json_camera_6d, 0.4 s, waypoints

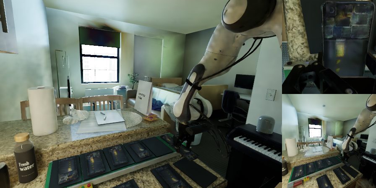R 237 317 776, -3 98 18, -88 6 -48, 76. Camera 547, 4 -98 -20
{"arm": {"position": [0.237, 0.317, 0.776], "rotation": [0.481, 0.174, -0.859, -0.876, 0.063, -0.478], "gripper": 0.076}}

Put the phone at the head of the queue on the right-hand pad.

{"arm": {"position": [0.286, 0.348, 0.731], "rotation": [0.506, 0.186, -0.842, -0.862, 0.066, -0.503], "gripper": 0.062}}
